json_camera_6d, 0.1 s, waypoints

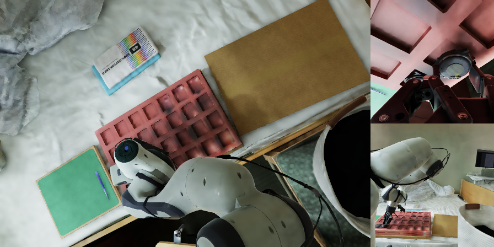R -144 227 1091, 6 44 89, 89 38 -24, 46. Camera 1137, -20 -9 -98
{"arm": {"position": [-0.144, 0.227, 1.091], "rotation": [0.444, -0.814, 0.373, 0.894, 0.376, -0.244], "gripper": 0.046}}

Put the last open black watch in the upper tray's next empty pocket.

{"arm": {"position": [-0.148, 0.223, 1.099], "rotation": [0.441, -0.819, 0.367, 0.896, 0.382, -0.226], "gripper": 0.005}}
